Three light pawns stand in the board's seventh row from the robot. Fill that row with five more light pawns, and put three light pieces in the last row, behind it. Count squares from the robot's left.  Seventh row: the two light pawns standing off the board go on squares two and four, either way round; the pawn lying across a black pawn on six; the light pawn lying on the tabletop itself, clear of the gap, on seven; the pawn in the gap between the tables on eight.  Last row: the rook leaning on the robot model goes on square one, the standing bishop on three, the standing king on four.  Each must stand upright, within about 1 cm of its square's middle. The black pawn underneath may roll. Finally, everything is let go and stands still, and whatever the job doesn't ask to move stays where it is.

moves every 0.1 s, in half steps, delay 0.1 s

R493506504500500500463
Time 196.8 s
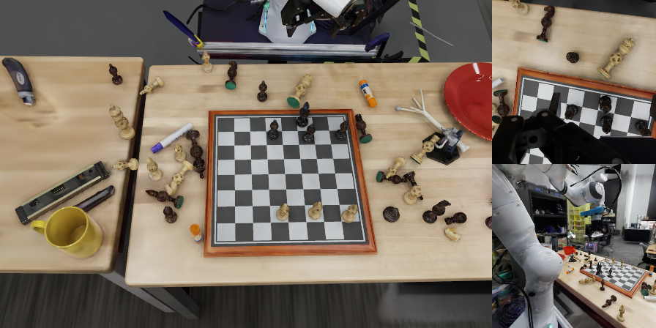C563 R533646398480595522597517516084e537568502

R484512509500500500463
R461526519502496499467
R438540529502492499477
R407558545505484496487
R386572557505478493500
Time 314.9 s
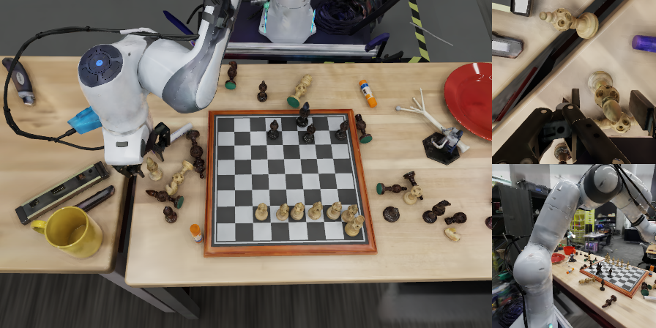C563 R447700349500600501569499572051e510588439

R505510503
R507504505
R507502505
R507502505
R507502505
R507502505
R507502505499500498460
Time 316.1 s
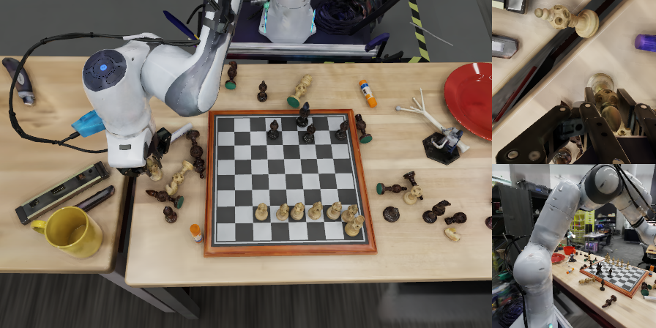C563 R448702349500600501569499572025e510589439

R500496503500500500475
R500498503500500500475
hold
hold
hold
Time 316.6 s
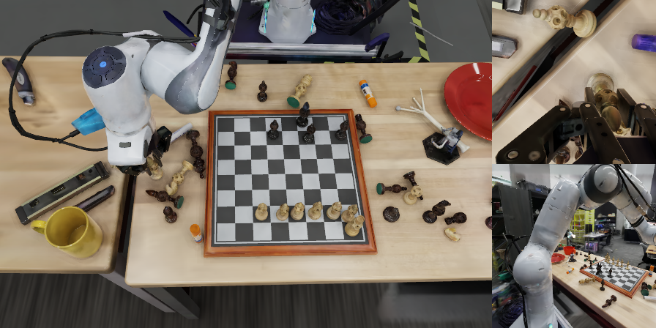C563 R448702349501600500569500572025e510588440

hold
R497490500
R497480500
R509454495
R520430493
R557410481503510500490
R590398471504520499490
R621400458506530500490
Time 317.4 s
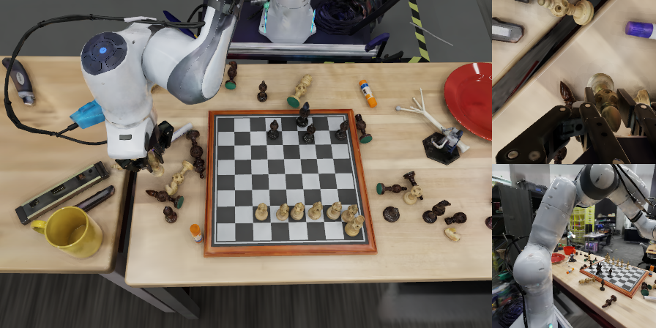C563 R452692347501600498570501571025e512585443

R640406452506536500490
R645416451507540502490
R643422452507542502490
R639428451508542504490
R638432449508544504490
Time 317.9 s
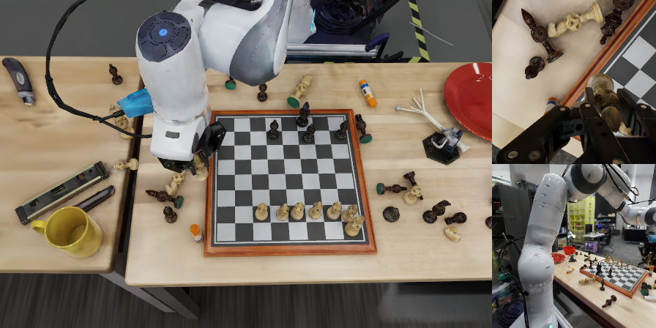C563 R481675336502600497583500556025e522580446

R639438445508544504490
R641442444507544505490
R641450441507544505490
R643458440507544505490
R640480437507544505490
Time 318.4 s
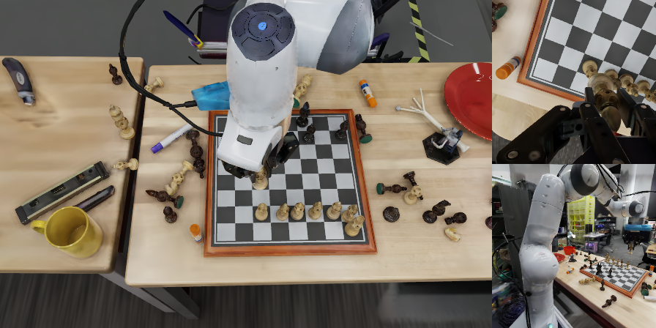C563 R511663326503600497594499535025e530579445

R636500432507544505490
R616542436508542506490
R596574440508538506490
R561600454508532506490
R535610460505528506490
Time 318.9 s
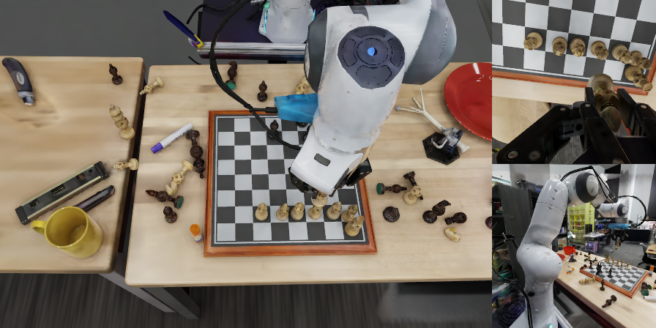C563 R538665318503600499599497513025e536583439

R511600467502520506490
R501586476502514506490
R496562483502510506490
R495544488501508507490
R495526491500508506490
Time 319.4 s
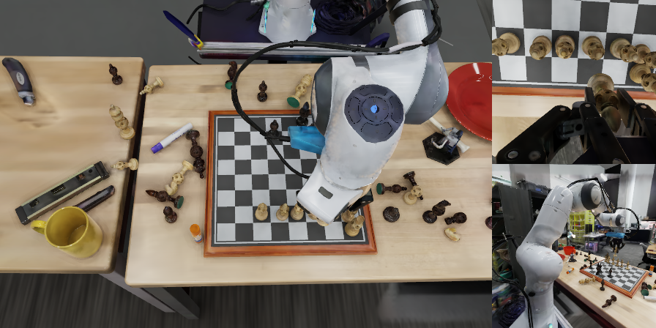C563 R541681314503600500600497505025e537589432

R496516493500506506490
R496512495501506507490
R496510495502506506490
R496510495502506506490
R496510495502506506490
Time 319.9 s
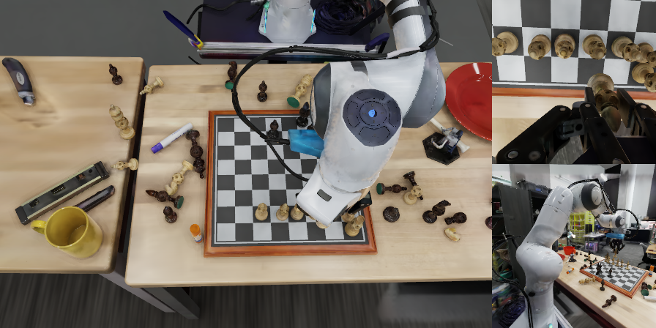C563 R541683314503600500600497504025e537590431

R496510495501504504490
R499508496
R498504494
R498500494
R498498494
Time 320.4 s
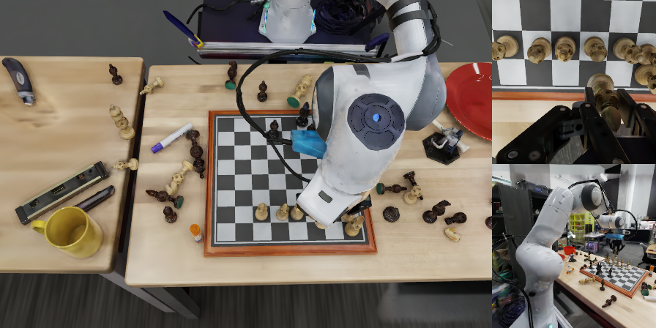C563 R541684314501600501600499502025e538590431

R499498496
hold
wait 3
R500508500
R498518501501500502490
R498534501
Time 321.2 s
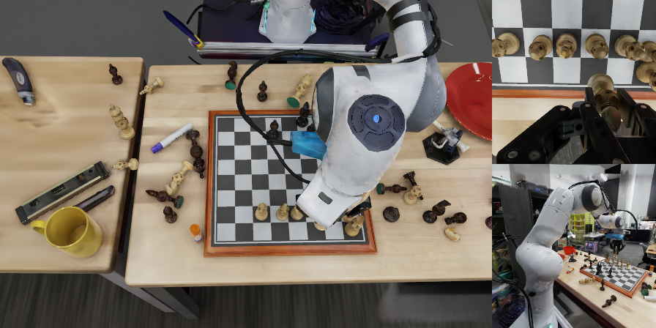C563 R541685313500600500600500502025e538591430

R500544500503500503490
R500548500
R498540501
R498532501
R498524501
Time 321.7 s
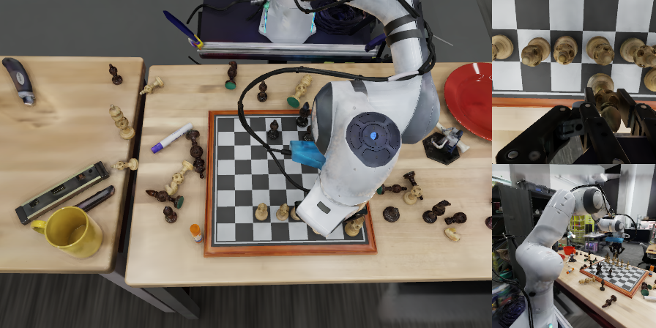C563 R541691313499600502600501502025e538593428

R497520503501502502490
R498518504
R498516504
R500516503
R498516501
